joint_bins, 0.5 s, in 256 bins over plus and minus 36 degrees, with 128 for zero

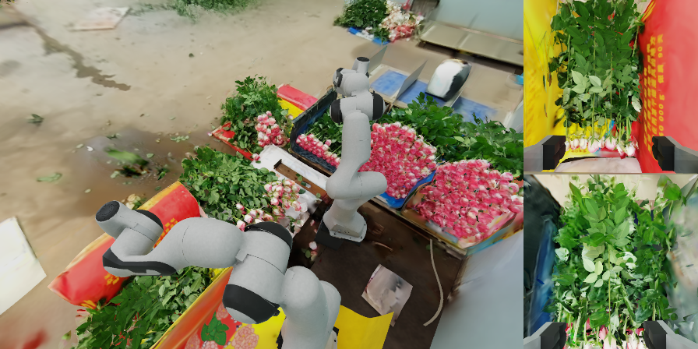R joints -57 40 -26 -78 18 118 62, 178 -1002 337, 0 -8 -100, -98 20 -1, 62. L joints -6 17 11 -102 -4 119 -25, 634 319 380, 0 0 -100, 97 -25 0, 77. Camera 96 419 1251, 28 -55 -79, -89 -45 0

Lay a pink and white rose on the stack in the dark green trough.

126 126 128 136 128 112 129 255 128 128 128 128 128 128 128 255
